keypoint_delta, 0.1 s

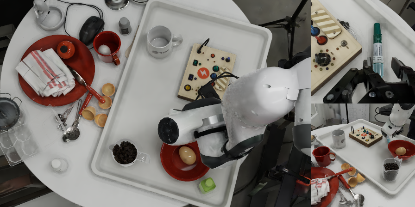R 198 1376 333, 49 83 27, 49 -1 -87, 40. Camera 1427, 0 96 27, 100 0 0

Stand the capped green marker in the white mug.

R512529509517502464478503533
